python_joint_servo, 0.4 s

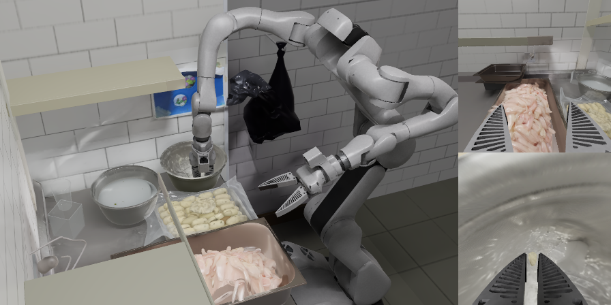R joints 55 -19 -153 -98 87 -37 9, 418 -222 19, -2 -11 -99, 97 -23 0, 22. L joints 127 -4 -8 -164 -6 18 -6, 345 258 287, 94 0 -35, 1 -100 1, 119. Camera 897 1425 1345, -28 -78 -56, -94 34 0
right.servo_j([0.967, -0.334, -2.674, -1.717, 1.516, -0.650, 0.154])
right.gripper.move(0.022)
left.servo_j([2.213, -0.063, -0.145, -2.869, -0.107, 0.308, -0.103])
left.gripper.move(0.119)

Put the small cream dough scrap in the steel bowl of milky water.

right.servo_j([0.966, -0.340, -2.674, -1.717, 1.509, -0.646, 0.160])
right.gripper.move(0.012)
